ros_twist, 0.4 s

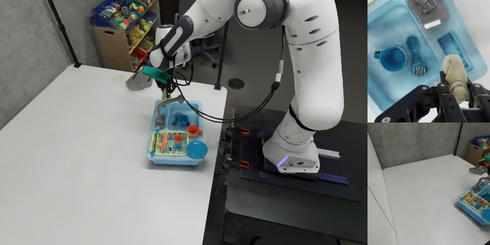R 567 -215 194, 3 10 -99, 93 -36 -1, 23. Camera 300 543 908, 14 -63 -76, -98 -22 0

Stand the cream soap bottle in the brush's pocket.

twist: {linear: {x: 0.025, y: 0.025, z: -0.003}, angular: {x: 0.06, y: -0.02, z: 0.67}}
gripper: {position: 0.000}
